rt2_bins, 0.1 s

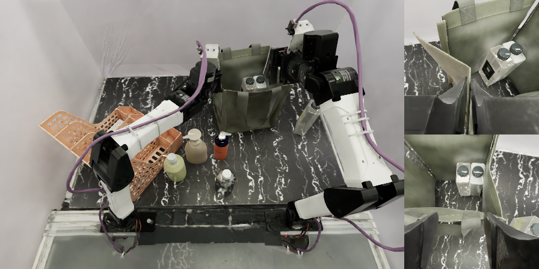R 391 -222 365, 87 16 -47, 18 -98 0, 61. L 451 -35 289, 92 -33 -22, -30 -94 16, 3. Camera -125 10 846, 51 2 -86, 0 -100 -2

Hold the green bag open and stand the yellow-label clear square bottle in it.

0 126 108 122 128 129 117 80 128 128 128 128 128 128 255
